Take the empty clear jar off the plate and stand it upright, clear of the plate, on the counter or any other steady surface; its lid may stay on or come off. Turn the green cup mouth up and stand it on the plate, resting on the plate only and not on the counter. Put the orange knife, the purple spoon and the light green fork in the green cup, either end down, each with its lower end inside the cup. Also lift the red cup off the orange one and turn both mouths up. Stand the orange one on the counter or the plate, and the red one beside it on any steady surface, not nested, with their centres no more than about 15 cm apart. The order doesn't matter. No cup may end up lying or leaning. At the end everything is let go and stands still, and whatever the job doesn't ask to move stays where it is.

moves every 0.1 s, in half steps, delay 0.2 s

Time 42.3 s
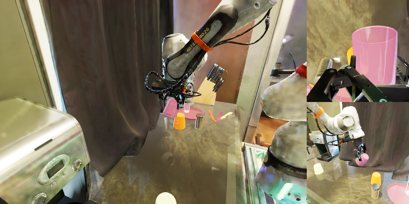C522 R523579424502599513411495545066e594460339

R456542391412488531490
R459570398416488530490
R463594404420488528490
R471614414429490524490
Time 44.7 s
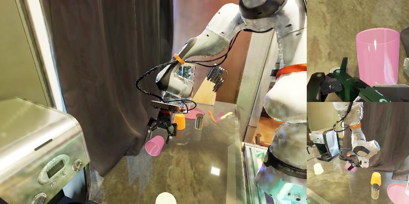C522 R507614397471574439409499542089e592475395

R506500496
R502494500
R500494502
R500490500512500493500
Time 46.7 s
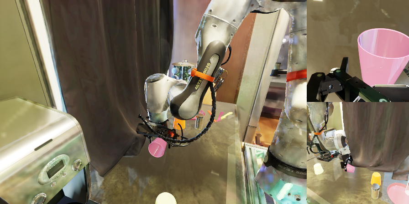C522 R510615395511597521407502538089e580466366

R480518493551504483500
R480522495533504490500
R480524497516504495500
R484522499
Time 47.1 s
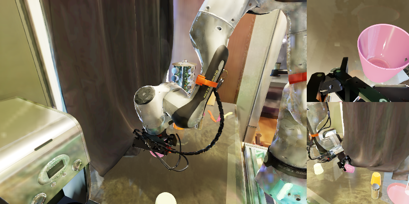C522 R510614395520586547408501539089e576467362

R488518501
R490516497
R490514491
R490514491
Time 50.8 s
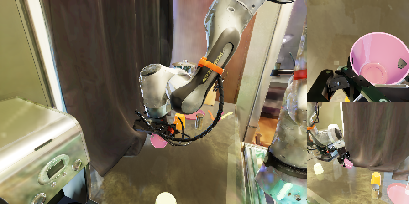C522 R511599390510597520406502535074e592461355

R561436441455476516490
R570454430443472515490
R577468416435470515490
R577480406427468512490
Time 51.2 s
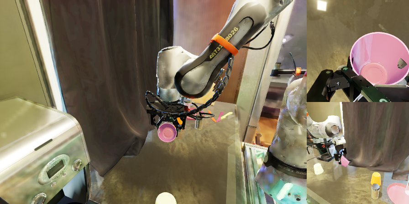C522 R519590383500600499403501525074e608457346

R575486402423466510490
R573500400419466508490
R569510400418466506490
R561534409424470502490
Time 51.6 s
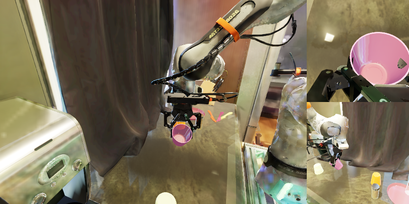C522 R530589372498595468401501510074e616457345

R552556419428472498490
R540572434440476495490
R529580447450480491490
R510576468464486492490
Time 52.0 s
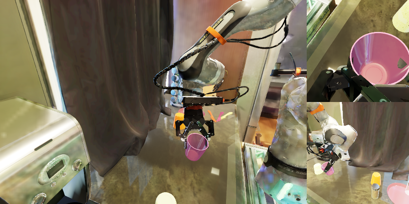C522 R543594358503575434400498493074e608458353

R495570486476492493490
R486558497484496493490
R482548501490498493490
R480540505494498496490
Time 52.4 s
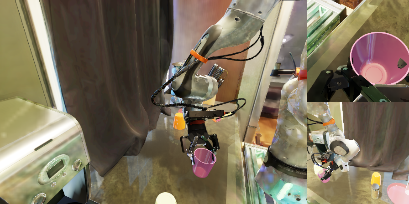C522 R547605353509566425401499488074e594461361

R480534505
R482526505
R482518503
R482512501
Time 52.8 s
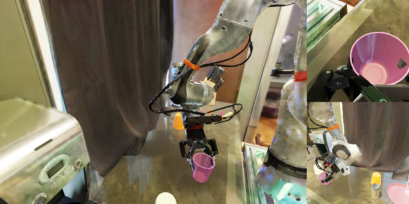C522 R547609353510564424401499487074e587463364

R482508501
R482508501
R486508501
R492506502
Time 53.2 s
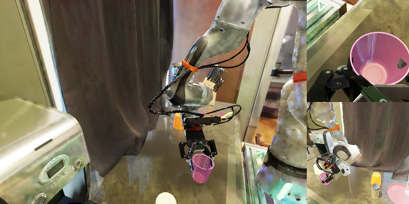C522 R545610354510564424401499487074e585464365

R496504500
hold
hold
hold
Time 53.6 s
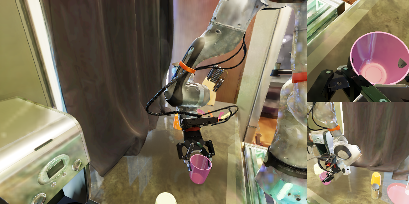C522 R544611354511564424401500486073e584464365

hold
hold
hold
hold
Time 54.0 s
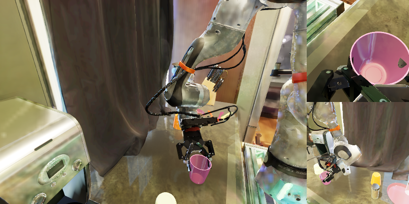C522 R544611354510563423401500487073e584465366

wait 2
R504500500500500500515
R504500500500500500515
R504500500500500500515
R502500500500500500510
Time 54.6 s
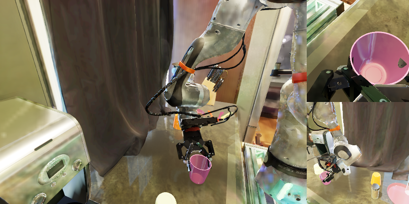C522 R544611353511563423401501487079e583465366

R500496502
R496494502
R496494504
R496494502
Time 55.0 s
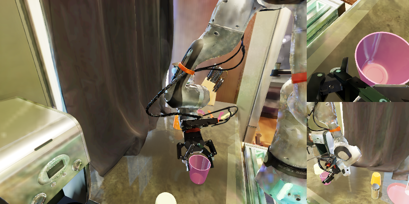C522 R545612353511563423401502487088e583465366

R498494502
R498494502
R500494500
R500496500
R501474512
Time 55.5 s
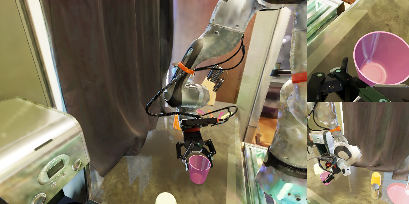C522 R544611354511563423401501487088e583465366

R501450524
R502422536
R502400546
R501388562508506496500
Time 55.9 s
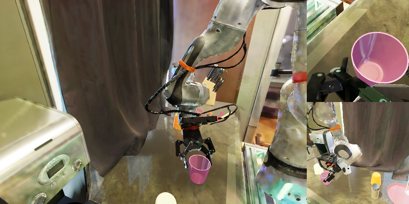C522 R543608356510564424401499487088e587463364

R502386576518512497500
R503412598538524498500
R504436614552532497500
R505462624564540495500
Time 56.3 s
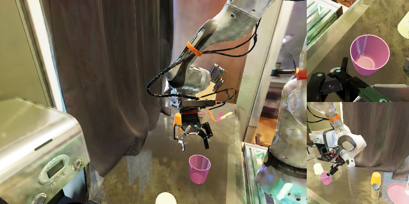C522 R541593367506570428400499491088e599459360

R509480627568542494500
R509492625571544488500
R509500625573544486500
R507504625571544480500
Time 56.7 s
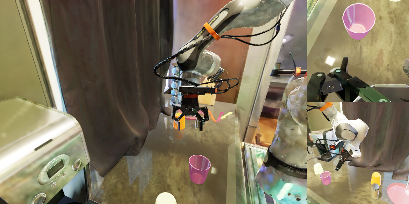C522 R539588387494589455401499512088e612457351

R507506627569542478500
R507508625568542474500
R505512624564540473500
R502518616558538471500e436500529
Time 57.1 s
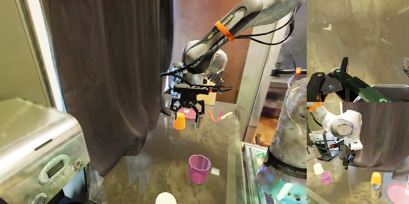C522 R539587407497600492406500533088e615457346

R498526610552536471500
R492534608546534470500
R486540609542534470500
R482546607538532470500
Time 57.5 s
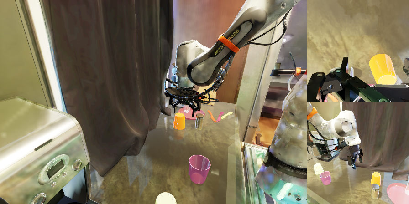C522 R541587423512597522413499550088e609457348

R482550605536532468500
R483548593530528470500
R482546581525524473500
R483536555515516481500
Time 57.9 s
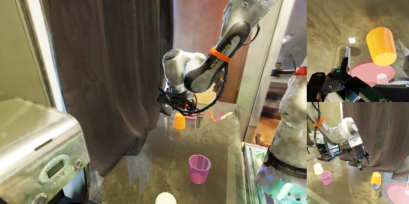C522 R540591436529588538422499563088e599459358

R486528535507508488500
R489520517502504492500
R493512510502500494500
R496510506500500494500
